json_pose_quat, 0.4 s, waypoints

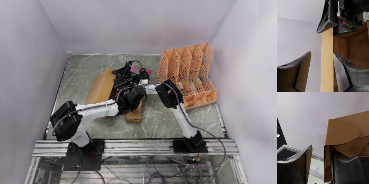R 397 163 202, 21 92 33, 7 32 -94, 38. L 308 126 229, 94 29 -16, -6 -32 -95, 49. Camera -186 43 943, 52 -4 -85, -1 -100 4
{"right": {"position": [0.397, 0.163, 0.202], "rotation": [0.811, -0.575, 0.066, -0.090], "gripper": 0.038}, "left": {"position": [0.308, 0.126, 0.229], "rotation": [0.459, -0.671, 0.361, -0.456], "gripper": 0.049}}

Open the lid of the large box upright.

{"right": {"position": [0.397, 0.165, 0.194], "rotation": [0.787, -0.605, 0.079, -0.091], "gripper": 0.000}, "left": {"position": [0.308, 0.125, 0.228], "rotation": [0.458, -0.674, 0.361, -0.453]}}
